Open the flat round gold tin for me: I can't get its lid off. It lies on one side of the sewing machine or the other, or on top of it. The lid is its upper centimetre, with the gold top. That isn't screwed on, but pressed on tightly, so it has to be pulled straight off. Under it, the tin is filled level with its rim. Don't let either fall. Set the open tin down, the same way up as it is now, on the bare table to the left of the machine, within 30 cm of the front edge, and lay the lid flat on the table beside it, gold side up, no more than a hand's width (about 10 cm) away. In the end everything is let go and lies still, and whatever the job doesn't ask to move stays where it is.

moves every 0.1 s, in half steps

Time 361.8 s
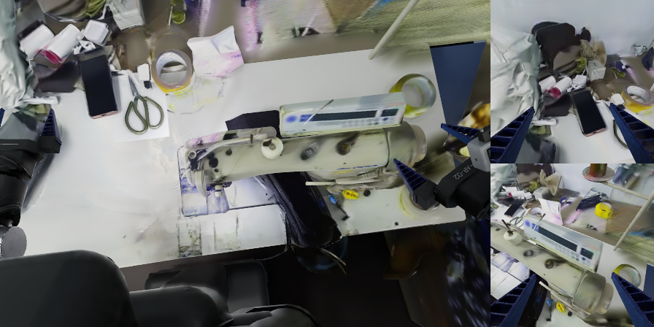C581 R573656282452558566581500558104e570595184 L386687308502525597600498498104e389681176

R508504498e500504498
R530514496500506496500e504516496
R559530491499510490500e506530492
R585546485497516488500e508546492
R599566480495520488500e512560497
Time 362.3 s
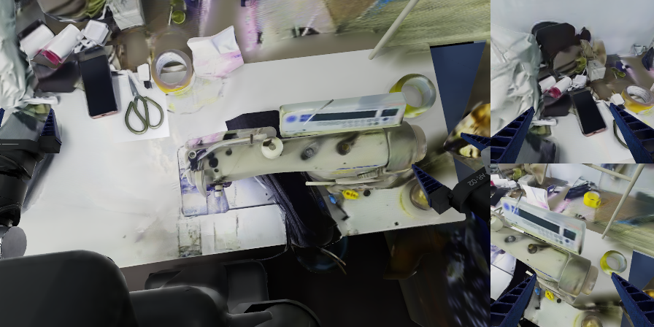C581 R587664279463562569586495551104e571602183 L386687308502525597600498498104e389681176

R606586472493522490500e512572501
R604606468488522491500e513582511
R594624465482524493500e511586521
R578636468480522495500e508588531
R558644471478518497500e506586540
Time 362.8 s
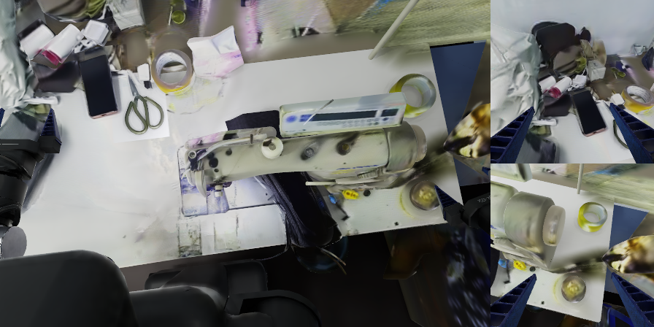C581 R612695270482575563594494535104e573622187 L386687308502525597600498498104e389681176

R536644474476514501500e503580548
R517632479476510501500e499570552
R507616484476506501500e497560552
R498594492480502499500e495548548
R496566498484502499500e496534536
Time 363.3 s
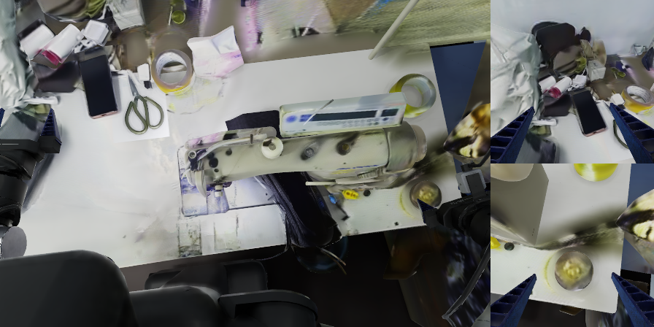C581 R615725265486587547596499529104e573637198 L386687308502525597600498498104e389681176

R496540498490502499500e497520522
R498514502e499508510
R498504500
hold
hold
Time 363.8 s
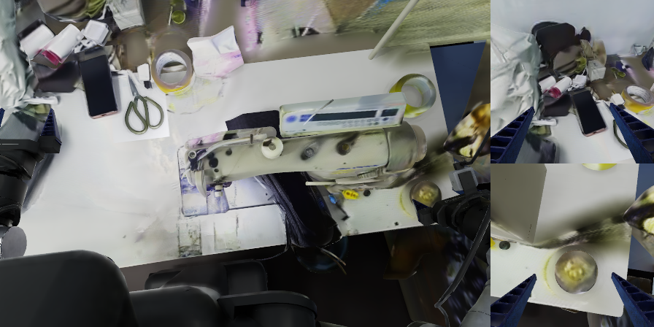C581 R615728265486588545596500529104e573640200 L386687308502525597600498498104e389681176

hold
hold
R504512498
R506524498
R502522500
R502520500500500502493
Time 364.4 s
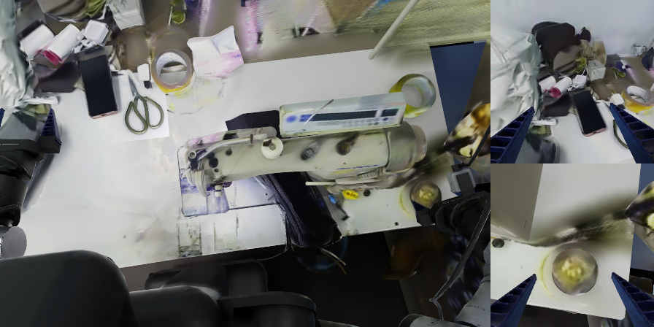C581 R616732264487588545596500529102e572642203 L386687308502525597600498498104e389681176

R504524500500500500493
R500522498500500500495
R500522500500500500491
R500526502500500500492
R500520502
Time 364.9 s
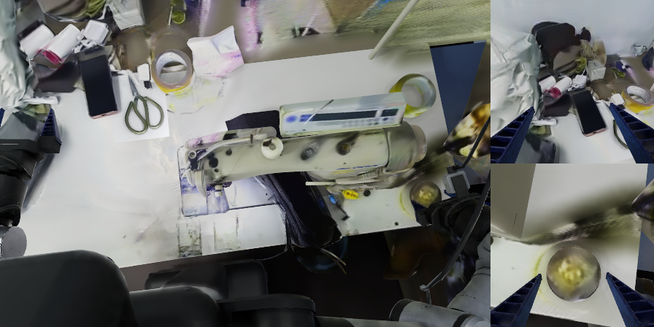C581 R616738264487588545596500529089e571645207 L386687308502525597600498498104e389681176

R500512500
R500510502
R498508502500500502467
R498502502500500502467
R500500500500500500481
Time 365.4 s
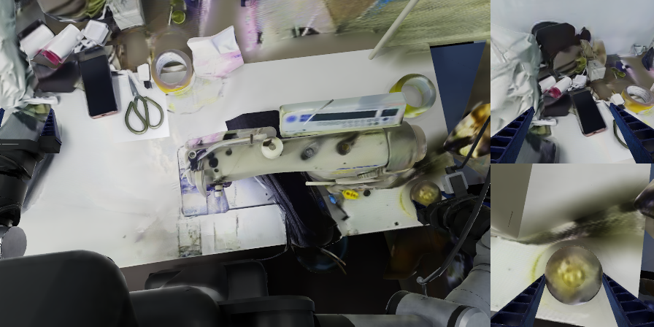C581 R616739264486588545596500529076e571646209 L386687308502525597600498498104e389681176

R498500500500500500481
R500500500500500500481
R500488502
R500476502
R498464500
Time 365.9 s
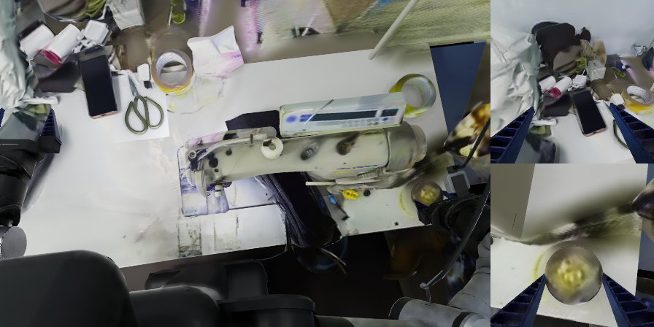C581 R616737264486589544596501529076e571644207 L386687308502525597600498498104e389681176

R494464498
R490458495
R486454495
R490470497
R496490502
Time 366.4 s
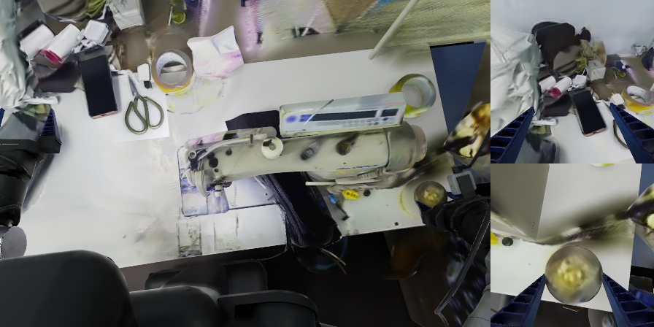C581 R614728263486589544596500529076e573639198 L386687308502525597600498498104e389681176

hold
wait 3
R500494500e500496496
R498480494502494500490e503486490
R497464484502488500490e507470482
R491448475500484502490e509454479
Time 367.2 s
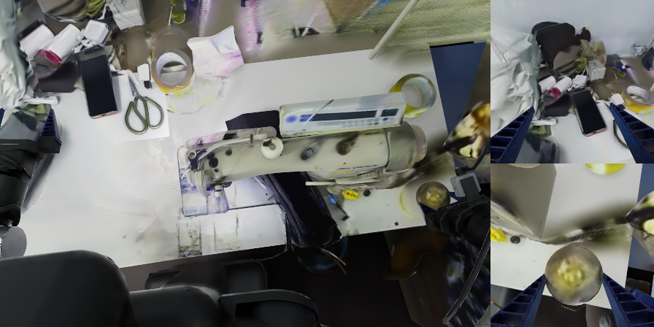C581 R613723261483588545594500534076e573634196 L386687308502525597600498498104e389681176

R484436471500480502490e509442477
R472426470500474504490e509432477
R454424469498468508490e507424482
R435422474497464510490e507418490
R417428475497462514490e502416496
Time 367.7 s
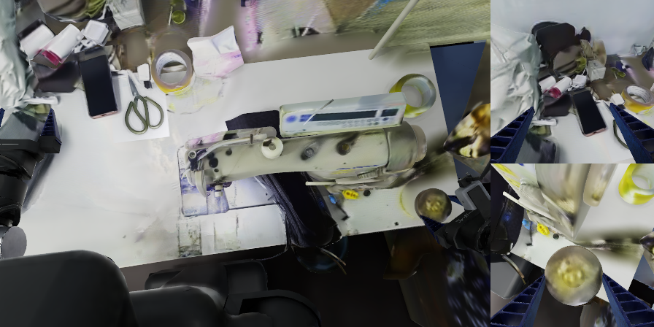C581 R601703256465585539581506559076e576617192 L386687308502525597600498498104e389681176

R399434474495462520490e502418508
R387442473492462526490e499422520
R379448473492464528490e498432528
R377454471492468532490e496442532
R379460471492472534490e496452536
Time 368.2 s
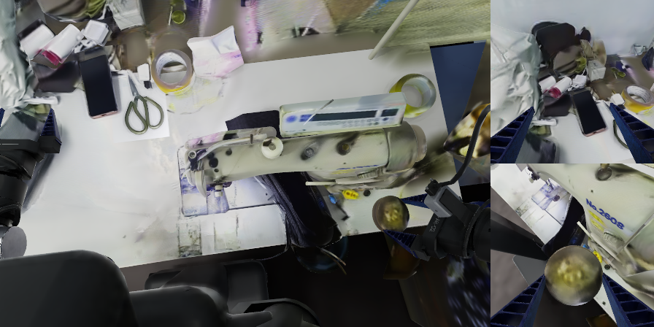C581 R570688251435574520554526580076e575599198 L386687308502525597600498498104e389681176

R391466472494478534490e496464538
R405470474494484532490e496474534
R423474477492488526490e498482528
R443480485495492520490e499488522
R467488490497496512490e499494512
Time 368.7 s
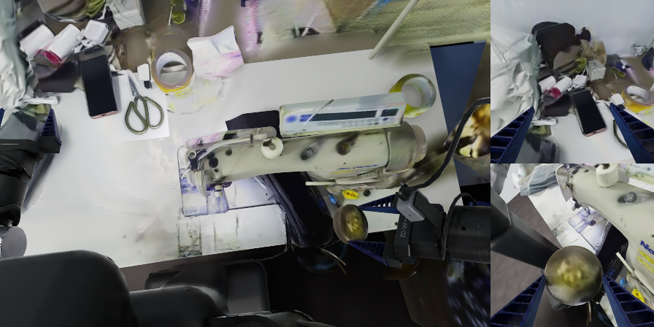C581 R550682247419557509537540584076e575593205 L386687308502525597600498498104e389681176

R486496493e500498504
R496498498
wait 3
R498498498e500500498
R492496498500500502490e500502492
R484494495498500504490e501506484
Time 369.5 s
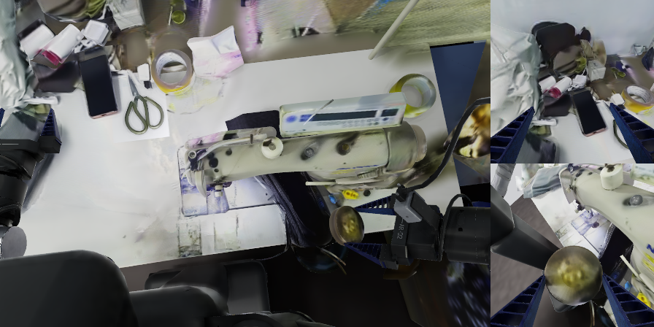C581 R548681246417556508536541584076e575594204 L386687308502525597600498498104e389681176

R476492493498500506490e501510476
R466492492498500508490e500516466
R459492490498500508490e500524460
R448492493499498510490e501532456
R440494495499496512490e501542456
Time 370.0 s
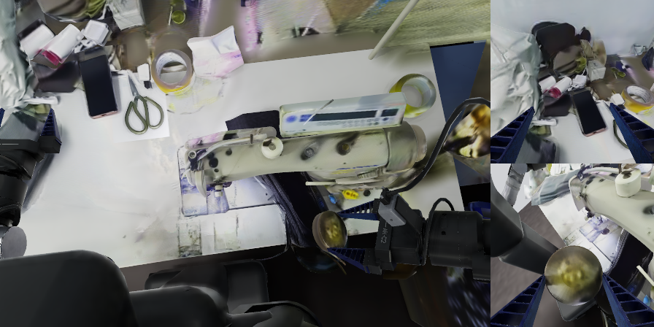C581 R538679244414550507533546582076e575600195 L386687308502525597600498498104e389681176

R430496496499494512490e500554458
R422496499501492512490e498566460
R414496505503492512490e496580466
R405496509505490514490e493592476
R399494514509486513490e491602487
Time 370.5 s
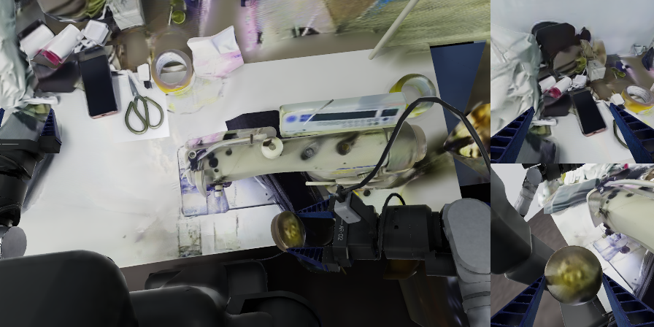C581 R518679244409541501523549584076e574619187 L386687308502525597600498498104e389681176

R393492520511484511490e488608503
R386484523513484511490e483610517
R384478525515482511490e476612531
R384472527520482509490e469610546
R384464525522484507490e463602556
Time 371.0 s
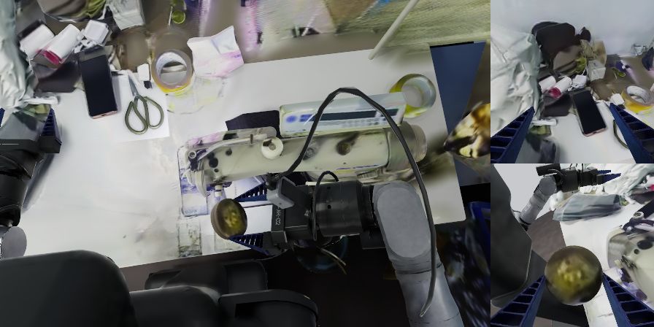C581 R489675250406535493508540591076e568646194 L386687308502525597600498498104e389681176

R387454521524484507490e458592566
R391448518526484508490e456582574
R397444514526486508490e451572577
R407440507524488507490e450560575
R418440501522490507490e452546573
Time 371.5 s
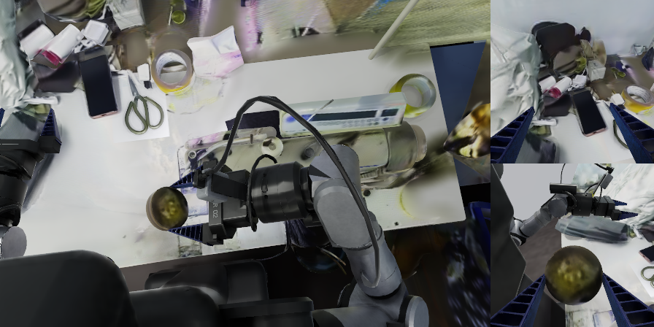C581 R464662254406531489496522598076e556665211 L386687308502525597600498498104e389681176

R428444498522492507490e454536565
R438450494520494507490e459526558
R452458493516494505490e465518548
R466468494512496505490e474512537
R480480497508498502490e485506521
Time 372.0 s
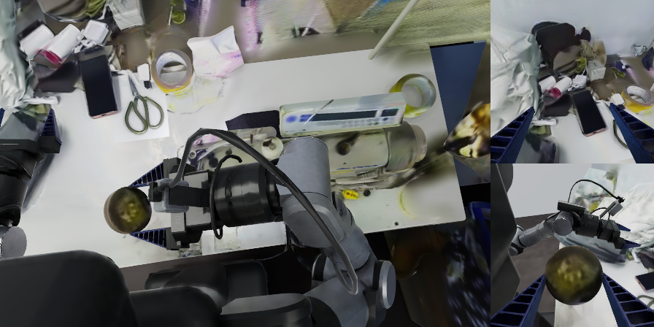C581 R451652253405528489491509599076e547671223 L386687308502525597600498498104e389681176

R490492499e493502510
R496496500
hold
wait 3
R498500504498500500490e498502502
R491508510494502500490e494504506
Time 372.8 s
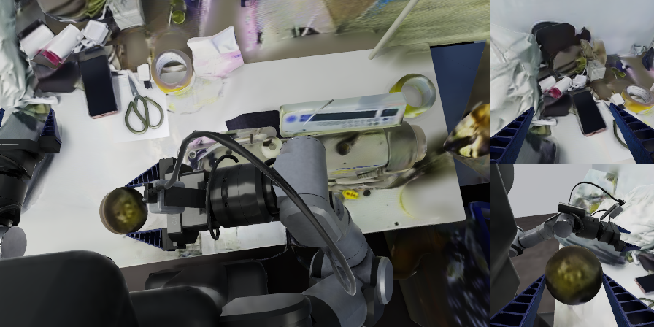C581 R450651253405528489491509599076e546671225 L386687308502525597600498498104e389681176

R483522515488504495490e487506509
R473532518482506493490e483506517
R463544520479506489490e479506523
R455556519475508487490e474506529
R449566517473508482490e468508532
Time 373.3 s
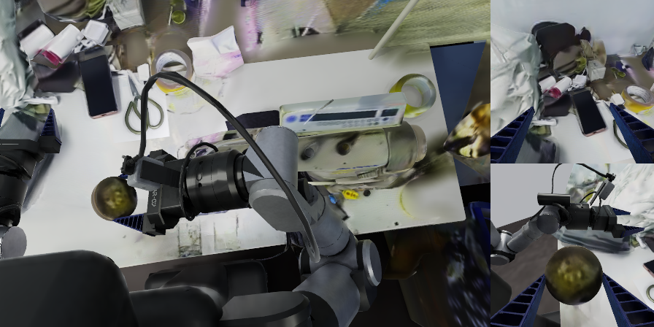C581 R442663259407536490500527596076e541673230 L386687308502525597600498498104e389681176

R443578513471510476490e464506536
R440590506472510472490e462504538
R440600499476508471490e460504538
R442610493480510467490e458502536
R449616487484512463490e456500535
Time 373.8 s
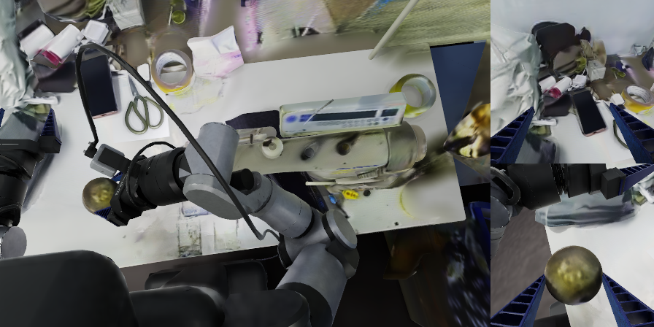C581 R427688261419558491522545587076e531674239 L386687308502525597600498498104e389681176

R457618481490510461490e456498535
R465618482498510460490e456494535
R477616487504510462490e456494533
R487608489510510465490e460492528
R496600496516510467490e462492526
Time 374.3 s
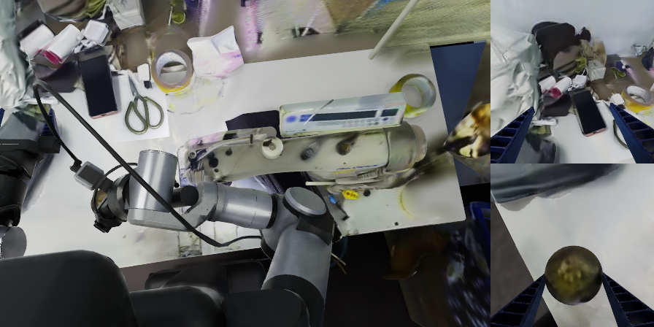C581 R421717259442581502546531583076e520672247 L386687308502525597600498498104e389681176

R502588500520506471490e465490524
R508576508521506475490e469490520
R509562513521504479490e471490518
R507548514521502485490e477492515
R507538514519502489490e481494511
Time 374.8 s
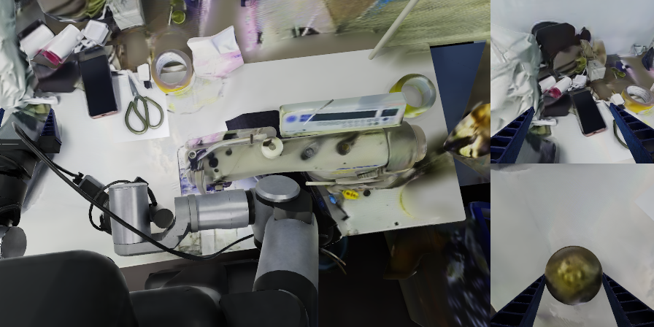C581 R422733262458588521554506584076e513670252 L386687308502525597600498498104e389681176

R507526510515500491490e488494507
R504514506508500494490e492496506
R502506504e498498502
R502502502
hold
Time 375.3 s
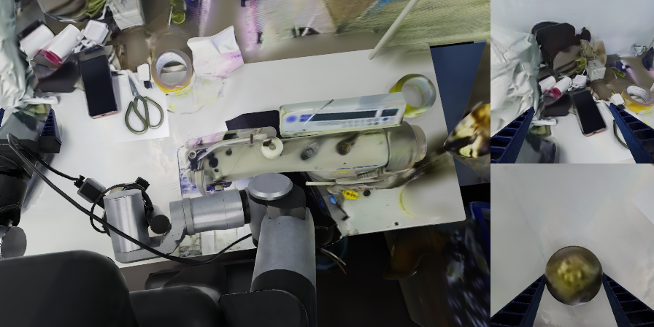C581 R423736263461588525555500584076e511669252 L386687308502525597600498498104e388681176

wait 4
L498502500e496500498
L490508501502498504500e488496495
L482516501504496508500e477492489
L480530497503498512500e465486484
L482534495505502514500e455482481
L491540489507508516500e447476479
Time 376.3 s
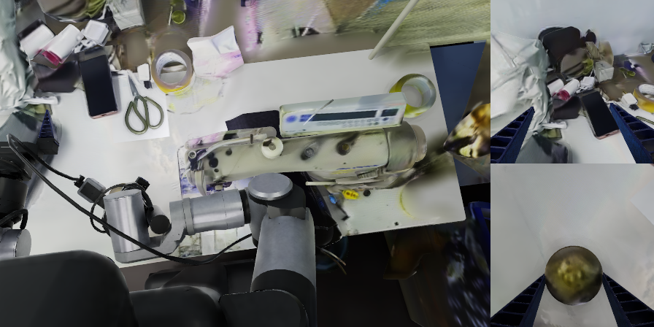C581 R423736263461588525555500584076e511669252 L381690308500519598600508499104e380678173

L503546482507516518500e441470477
L520558469505524520500e439464476
L539568456503532518500e439460478
L556582437497540516500e439456480
L563594416489546513500e441452483
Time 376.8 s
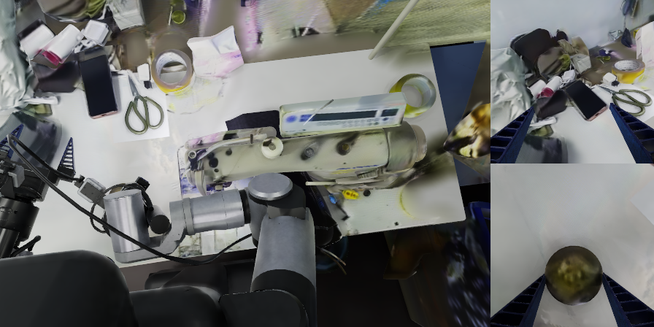C581 R423736263461588525555500584076e511669252 L391704297525516596593524472104e365668168

L564604392481552509500e443450487
L559608373476552507500e451452489
L546608360472548504500e456456491
L534596360470542502500e462460496
L519580373470536504500e470466498
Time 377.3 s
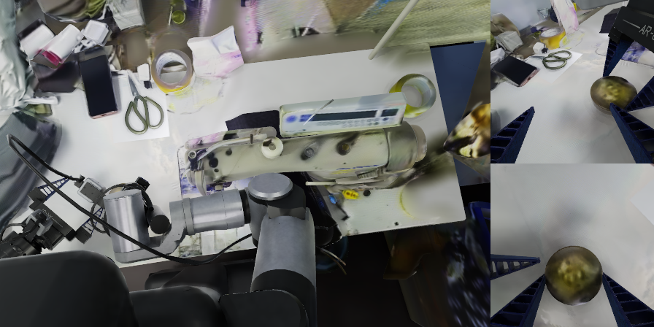C581 R423736263461588525555500584076e511669252 L405727265561535571571516431104e353657166

L510560398476526503500e478474499
L500536438484514501500e488484499
L498518472492506502500e496494500
L496506492
L494504498
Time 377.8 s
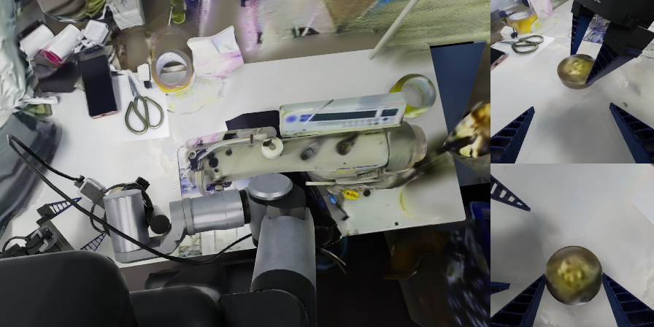C581 R423736263461588525555500584076e511669252 L406733254567542561563510423104e351654165

L494504498
L496504498
L494504498
L496502498
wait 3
L508504506500502498500e504510508
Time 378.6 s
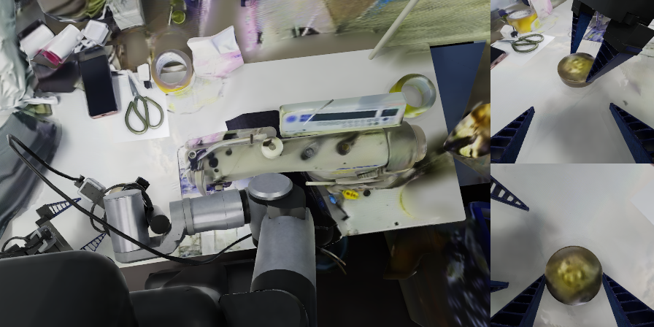C581 R423736263461588525555500584076e511669252 L406734254567542561563510423104e351655167

L527510520500508492500e504528528
L556516537501514484500e509548557
L573518546499520482500e511556579
L578516545497524484500e515552587
L568512538499524490500e513540579
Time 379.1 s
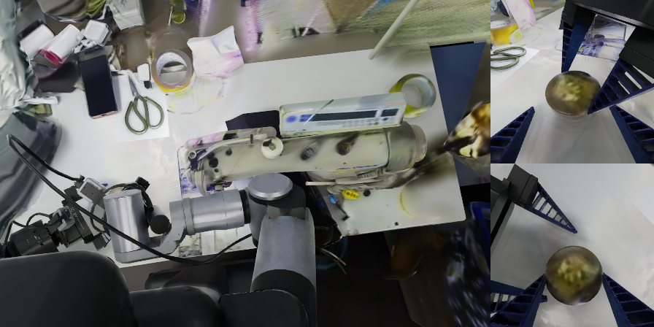C581 R423736263461588525555500584076e511669252 L421738263581534548551502414104e353665181

L545508525498516494500e511524555
L520502509498506496500e505510524
L506502500
L504500500
L504498500
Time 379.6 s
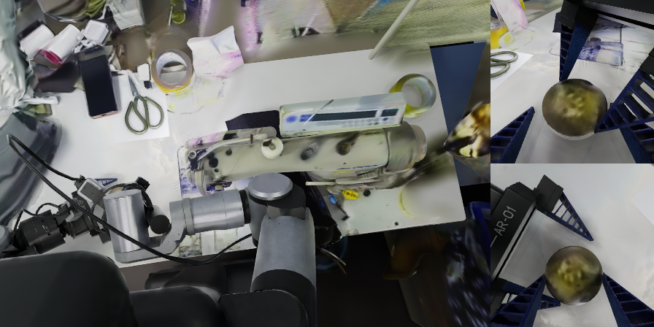C581 R423736263461588525555500584076e511669252 L424738265583533544547500412104e354667187

L506498500
L506498500
L504498500
hold
hold
L504500500502500500488
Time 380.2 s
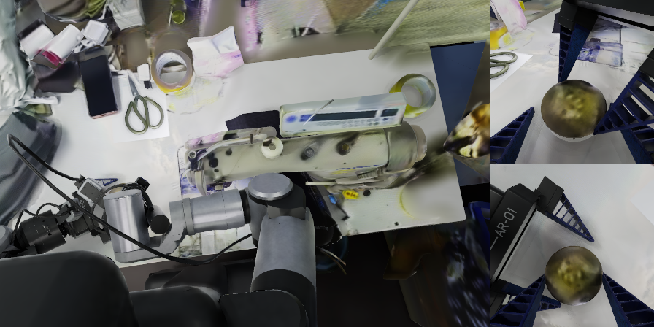C581 R423736263461588525555500584076e511669252 L425738265584532544547500412101e354667187

L508500498502500500488
L504500498500500500460
L502498498500500500464
L502498498500500500477
L502498500500500500482
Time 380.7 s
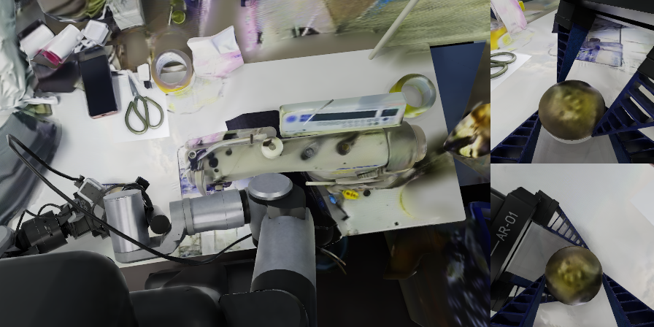C581 R423736263461588526555500584076e511669253 L425739265584532545547500412075e355668187

L502498500500500500482
L502498500500500500482
R500496500
R500490500
R500486500e499486516
R498486500e499484518
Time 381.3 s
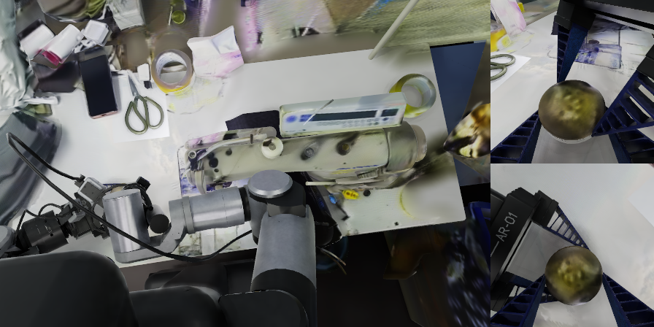C581 R424735263462589525555500583076e511668254 L426738265584531544547500412075e355668187

R494486500 L496502502
R494486500 L494506500
R492484500 L494508500
R492484500 L494508500
R492484502 L492508502
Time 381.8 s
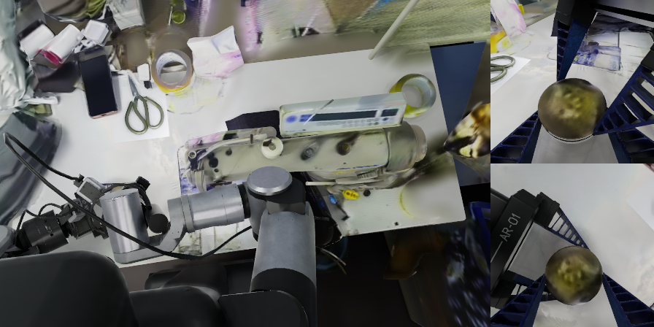C581 R423733263462589525555500584076e511667255 L426737265584531544547500412075e355668187

R492484502 L492508502
R498490500 L496504498
R500490500 L498504498
R498490500 L496504500
R500490502e499488512
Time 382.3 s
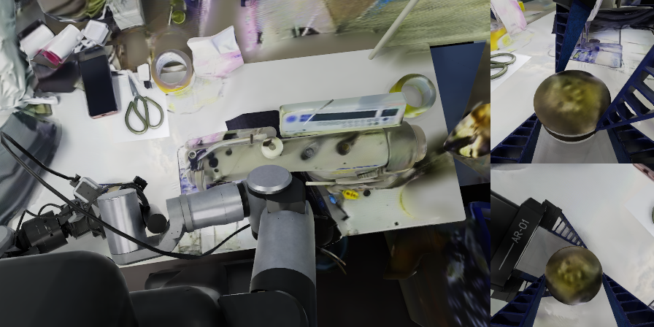C581 R423730263461589525555500584076e511667256 L425738264584532544547500412075e355668187

R500490502e499488514
R500492502
hold
hold
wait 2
L490500497500496498490e503500488
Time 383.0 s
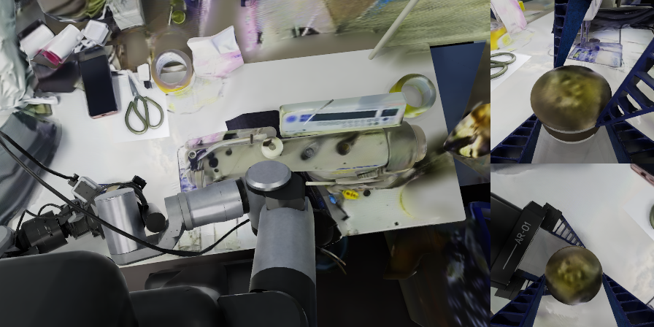C581 R423729263461588525555500584076e510665258 L425738265583532545547500412075e355667185

L465502488500482496490e509498456
L429508474498466496490e519492421
L404514458498458500490e524482403
L400510456500460502490e525478409
L432504464498472502490e520482437
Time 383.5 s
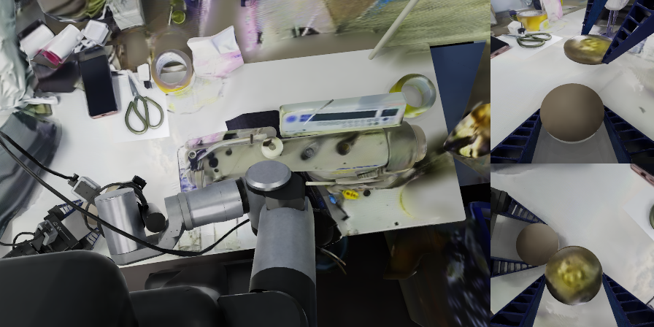C581 R423729263461588525555500584076e510665258 L405741257567532567571500429075e359665169

L473500484498488502490e510490473
L500494500
L508490504
L506492502
L508492502
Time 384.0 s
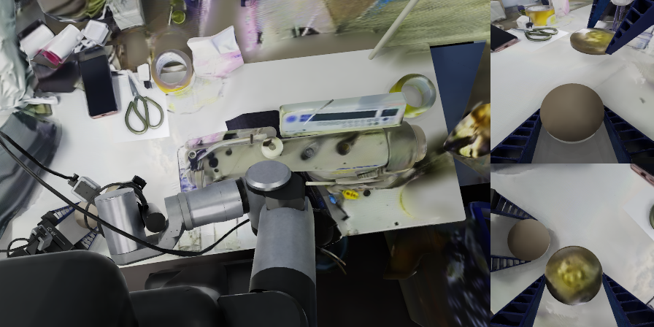C581 R423729263461588525555500584076e510665258 L402741256564533569573500432075e360664166

L506494502
hold
hold
R500526502e502506492
R500572502e505518480
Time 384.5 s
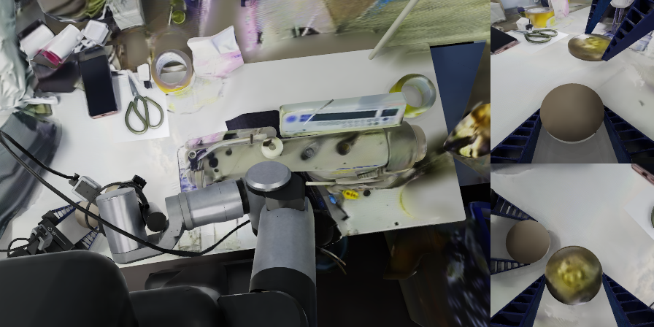C581 R422732264460588526555500584076e510666257 L403740256565533569573500432075e360663166

R504586498e504522474
R506550494e503514484
R500514498
hold
hold
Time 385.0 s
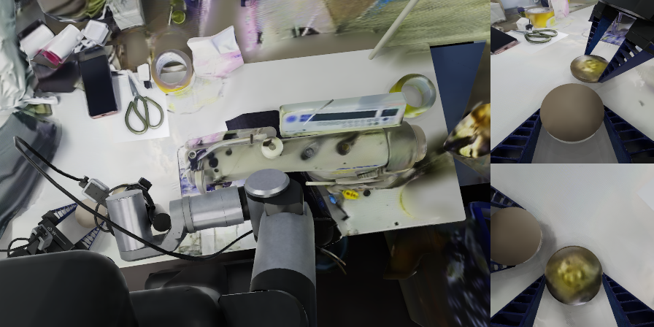C581 R423741264461589525555500584076e511668254 L403740256565533569573500432075e360664166

hold
R500504498 L500504500
R500508498 L500508500
R500506498 L498508500
R500506500 L494512496
R500506500 L496514496
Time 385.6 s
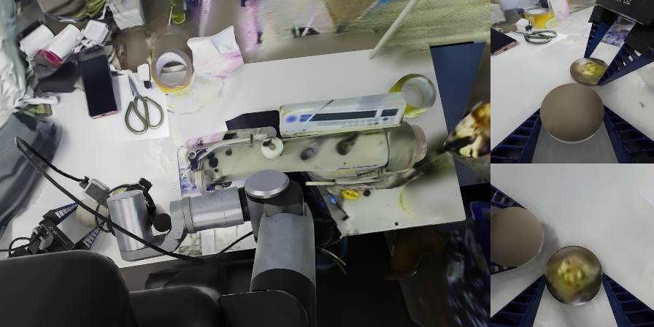C581 R423742264461588526555500584076e511668254 L403741256565532569573500431075e361664166

R500508500 L496514498
R500508498 L496514498
R500508498 L494514496
R500508498 L496514496
R502510498 L496514496
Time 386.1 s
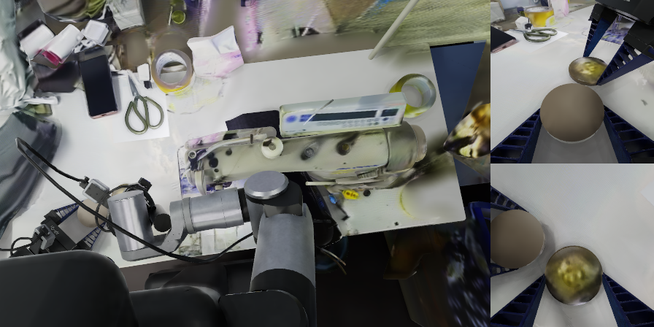C581 R422743264460588526555500584076e510669253 L403742256565532569573500431075e361665167

R500500500 L500500500
R500500500500500500490 L500500500500500500490
hold
hold
L494506500
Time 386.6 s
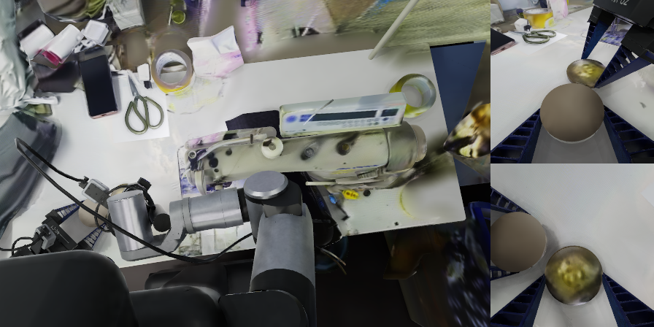C581 R422743264460588526555500584076e510669253 L404742257565531569573500431075e361665167

L494506500
L494506498
L496504498
hold
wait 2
L492500498
